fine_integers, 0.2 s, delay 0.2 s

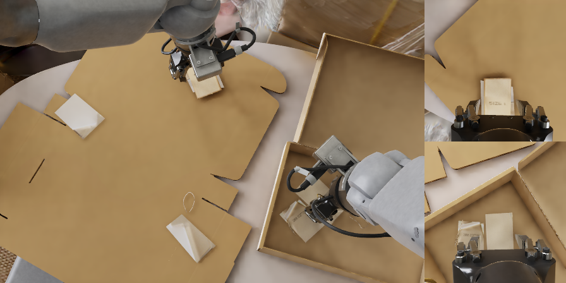R 397 -305 21, 7 15 -99, 91 -42 0, 60. L 545 -16 26, 4 -4 -100, -65 76 -6, 64. Camera 147 -187 1118, 25 9 -96, 35 -94 0
39716,-30452,2094,-25644,-16388,-2168,6049,54472,-1636,2597,-10862,29249,-844,6377

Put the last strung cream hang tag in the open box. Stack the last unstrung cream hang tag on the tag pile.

39924,-30419,7251,-25652,-16395,-2202,6148,53965,-661,6759,-11910,28846,-799,6440
